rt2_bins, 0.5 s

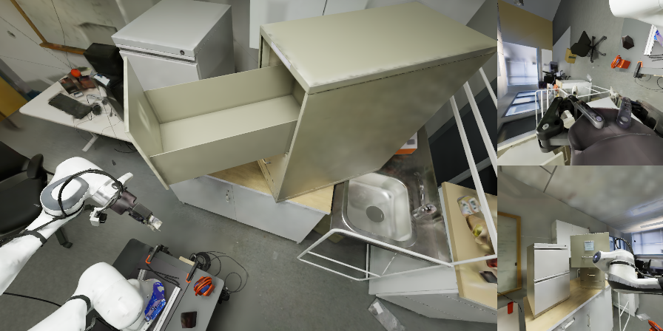R 235 -65 484, -10 -83 -54, -6 55 -83, 79. Camera 158 -443 1224, 51 21 -83, 38 -92 0

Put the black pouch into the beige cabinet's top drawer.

0 102 106 95 153 116 88 25
